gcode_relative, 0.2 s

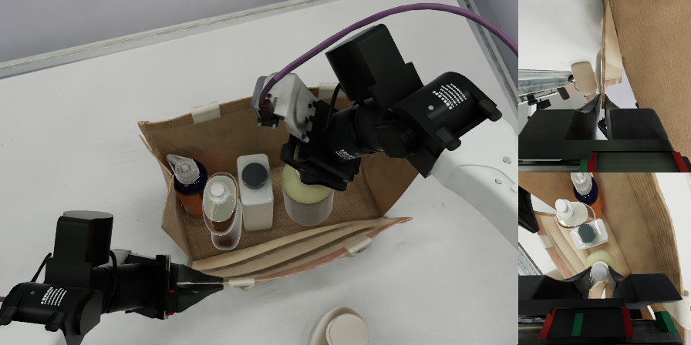R 374 -114 193, 24 55 -80, 89 -45 -5, 34. L 263 52 130, 0 -73 -69, 91 -28 30, 5. Camera 163 4 818, 33 -8 -94, -25 -97 -1

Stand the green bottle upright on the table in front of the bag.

T1 G91 G1 X-5.6 Y-3.1 Z17.2 A0.2 B-0.1 C-0.6 S0.0
T2 G91 G1 X0.0 Y0.0 Z0.0 A0.0 B0.0 C0.0 S0.6
